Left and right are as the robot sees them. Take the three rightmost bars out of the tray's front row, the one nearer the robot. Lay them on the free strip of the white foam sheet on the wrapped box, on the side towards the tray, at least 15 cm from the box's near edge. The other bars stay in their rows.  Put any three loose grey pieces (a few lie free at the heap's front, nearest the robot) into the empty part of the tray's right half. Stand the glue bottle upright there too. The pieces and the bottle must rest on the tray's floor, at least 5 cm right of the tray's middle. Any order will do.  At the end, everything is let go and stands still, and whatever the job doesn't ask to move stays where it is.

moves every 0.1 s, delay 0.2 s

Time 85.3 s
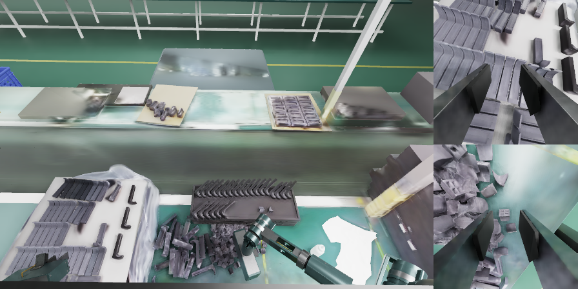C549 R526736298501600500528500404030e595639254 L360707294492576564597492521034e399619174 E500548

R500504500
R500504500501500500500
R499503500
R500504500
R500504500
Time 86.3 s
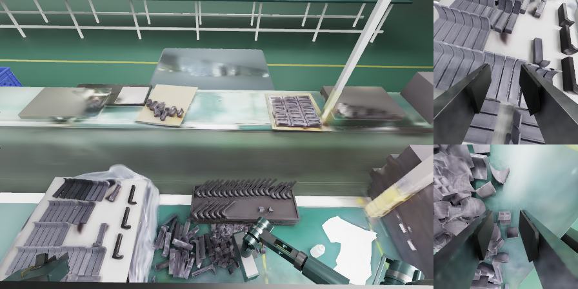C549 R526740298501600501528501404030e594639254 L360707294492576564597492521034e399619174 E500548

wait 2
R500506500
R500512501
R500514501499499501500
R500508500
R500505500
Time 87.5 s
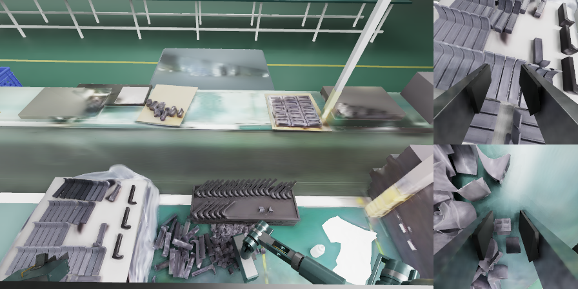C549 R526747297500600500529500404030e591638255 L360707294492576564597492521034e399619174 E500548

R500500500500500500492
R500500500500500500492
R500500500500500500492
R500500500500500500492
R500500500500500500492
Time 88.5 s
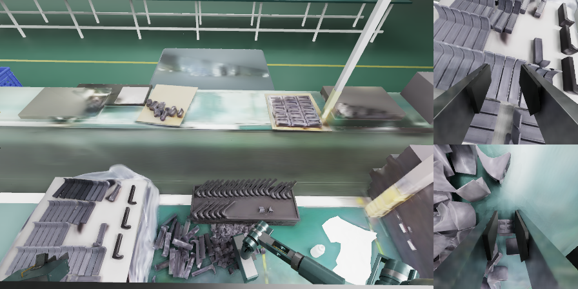C549 R526746298500600500529500404019e591638255 L360707294492576564597492521034e399619174 E500548

R500486500
R500486501
R500487500
R500487500
R500487500
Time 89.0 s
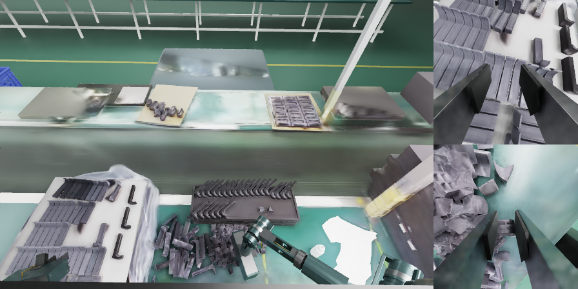C549 R525738299499600500529501404020e594639255 L360707294492576564597492521034e399619174 E500548

R500486500
R500486500
R500486501
R500487501
R500487500
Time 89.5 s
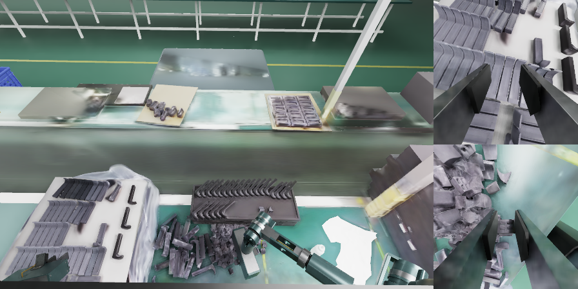C549 R525731298499600500529500404020e596639255 L360707294492576564597492521034e399619174 E500548

R500487500
R500487500
R500486500
R500486500
R500487501
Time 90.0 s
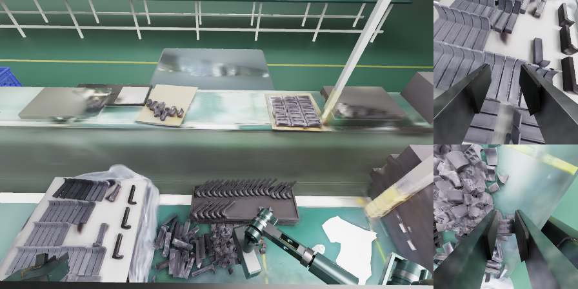C549 R525724298499600500529500404020e598639255 L360707294492576564597492521034e399619174 E500548

R500493501
hold
hold
hold
R501500501e500500501
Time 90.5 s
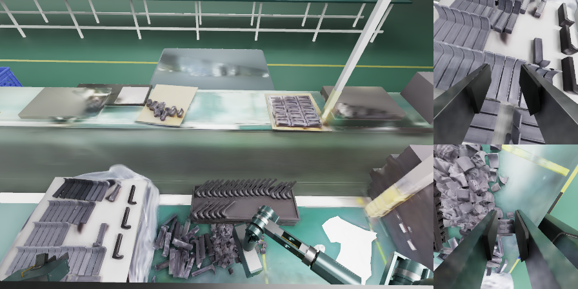C549 R525721298499600500529500404020e599638256 L360707294492576564597492521034e399619174 E500548

R504500504500497499500e502499504
R508499510500492499500e505497510
R512498515500488500500e510495514
R516498520500486499500e513494517
R520497523500483499500e514492521
R523495527500481499500e517490523
R526493531500480499500e518488525
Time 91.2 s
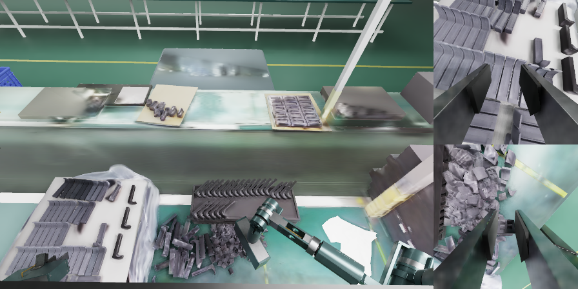C549 R530720304500600499548499412020e603636262 L360707294492576564597492521034e399619174 E500548

R527491533500479499500e519486526
R530489535500478499500e520483527
R530486536500478499500e521481526
R531484537500478499500e521480525
R531482536500479500500e520479523
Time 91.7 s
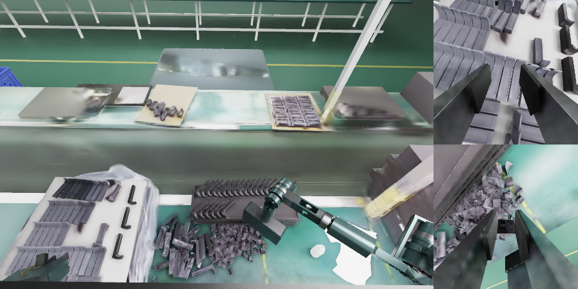C549 R545714322502600499582498442020e614628276 L360707294492576564597492521034e399619174 E500548

R531480536500480500500e521478522
R529479534500481500500e519477520
R527478532501482500500e518478518
R525479530501484501500e517479515
R522480526501486501500e515481513
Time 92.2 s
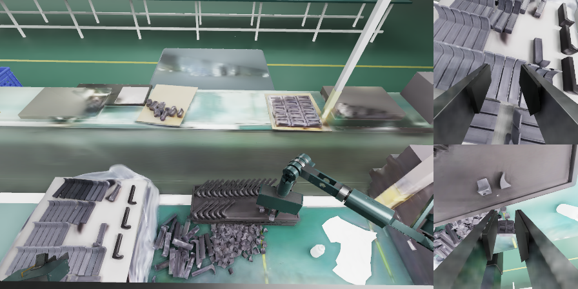C549 R560704340502600499597498478020e624617287 L360707294492576564597492521034e399619174 E500548

R520481523501488500500e512483511
R515485517500491500500e509487508
R511489513500494501500e507490506
R506493508501496501500e505494503
R503497503e502497501
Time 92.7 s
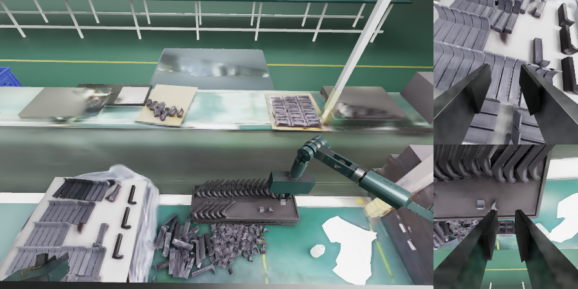C549 R569695350500600500600500498020e630609292 L360707294492576564597492521034e399619174 E500548

hold
hold
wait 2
R500506500
R500512500
R501514500
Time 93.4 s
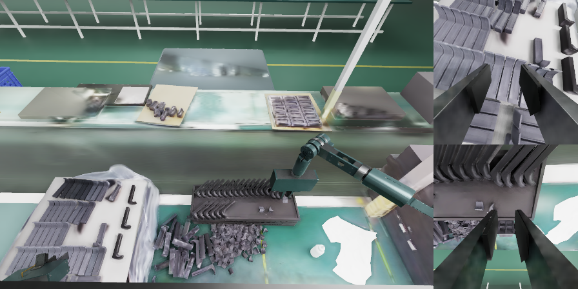C549 R570695351499600501600501500020e630608292 L360707294492576564597492521034e399619174 E500548

R501514500
R500514500
R500513499
R500514499
R500514500
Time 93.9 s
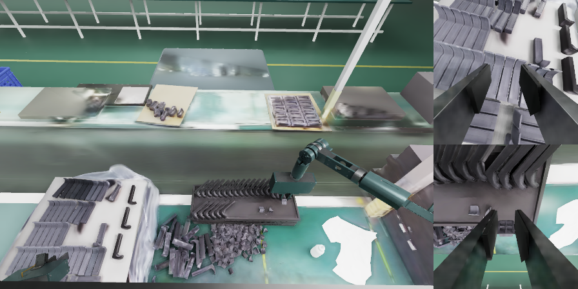C549 R571702352500600501600500499020e629610292 L360707294492576564597492521034e399619174 E500548

R500514500
R500514500
R500514499
R500513499
R500513499
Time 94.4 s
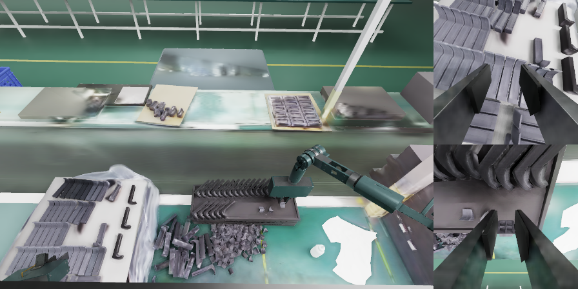C549 R571710352500600501600500499020e626612291 L360707294492576564597492521034e399619174 E500548

R500513500
R501514500
R500514500
R500514499
R500513499
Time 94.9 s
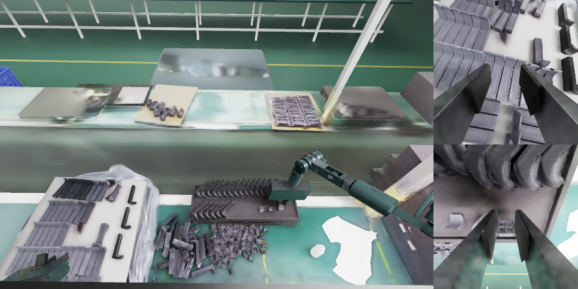C549 R571717352500600501600500499020e623614290 L360707294492576564597492521034e399619174 E500548

R500507500499500499514
R500502500499500499509
hold
hold
hold
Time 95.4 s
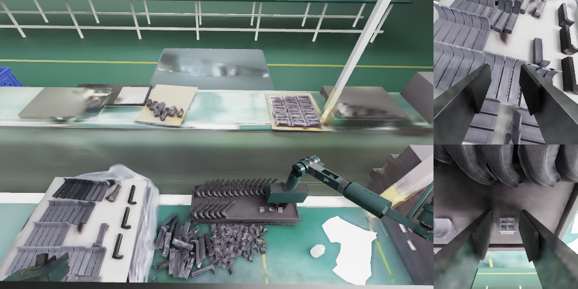C549 R571721351501600500600499499029e621615290 L360707294492576564597492521034e399619174 E500548

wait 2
R500494500
R500488500
R500486501
R500486500
R500486500
